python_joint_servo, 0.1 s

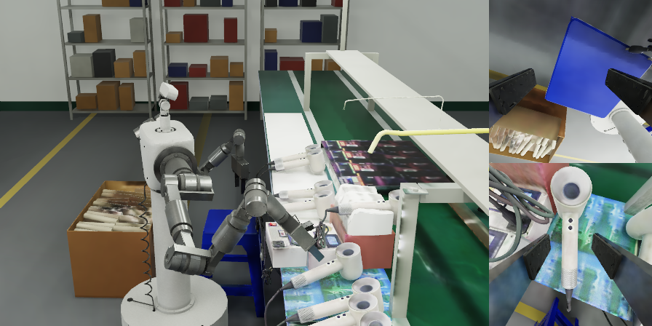R joints 80 -14 -13 -82 76 115 -26, 294 -850 123, 63 1 -78, 3 -100 1, 56. L joints -118 -87 105 -109 -12 135 -21, 477 431 -194, 2 1 -100, 1 -100 -1, 94. Torso joints 0. Base. Camera -381 -2151 947, 30 89 -34, 95 -32 0
right.servo_j([1.398, -0.253, -0.229, -1.439, 1.335, 2.010, -0.447])
right.gripper.move(0.056)
left.servo_j([-2.065, -1.526, 1.831, -1.904, -0.203, 2.353, -0.368])
left.gripper.move(0.094)
torso.move(0.000)
base.move(0.000, 0.000, 0.000)

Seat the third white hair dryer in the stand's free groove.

right.servo_j([1.408, -0.268, -0.230, -1.438, 1.324, 2.015, -0.461])
base.move(0.000, 0.000, 0.001)
